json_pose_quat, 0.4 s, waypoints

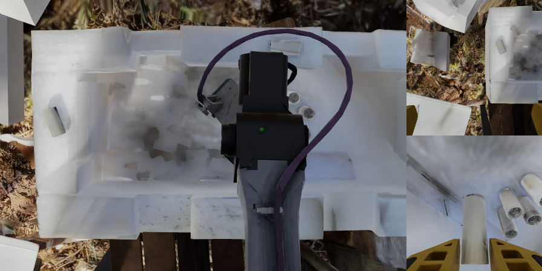R 357 -183 101, -11 -13 -99, 72 -69 1, 20. L 275 200 389, 48 2 -88, 1 -100 -1, 93. Camera 442 -113 869, -10 3 -99, 0 -100 -3
{"right": {"position": [0.357, -0.183, 0.101], "rotation": [0.038, 0.916, 0.392, -0.077], "gripper": 0.020}, "left": {"position": [0.275, 0.200, 0.389], "rotation": [0.008, -0.969, -0.004, -0.248], "gripper": 0.093}}

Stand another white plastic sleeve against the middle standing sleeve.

{"right": {"position": [0.359, -0.188, 0.097], "rotation": [0.096, 0.819, 0.548, -0.143], "gripper": 0.008}, "left": {"position": [0.275, 0.201, 0.389]}}
